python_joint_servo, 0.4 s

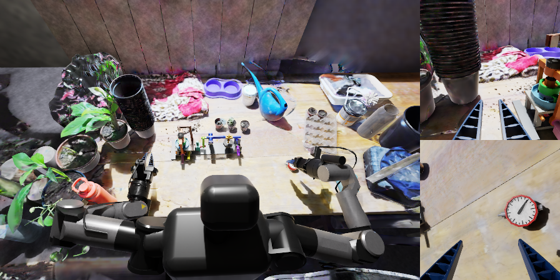R joints 20 -77 -27 -109 -90 60 -59, 368 -424 104, 51 23 -83, -32 -84 -44, 69. L joints -38 95 -88 -136 -62 70 -43, 409 310 171, 99 -9 -6, -9 -100 -4, 19. Camera -89 27 1154, 51 -2 -86, -3 -100 1
right.servo_j([0.343, -1.339, -0.476, -1.904, -1.567, 1.046, -1.037])
right.gripper.move(0.069)
left.servo_j([-0.664, 1.664, -1.540, -2.371, -1.078, 1.221, -0.755])
left.gripper.move(0.019)

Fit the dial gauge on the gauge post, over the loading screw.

right.servo_j([0.325, -1.338, -0.441, -1.797, -1.545, 1.044, -1.567])
right.gripper.move(0.070)
left.gripper.move(0.018)
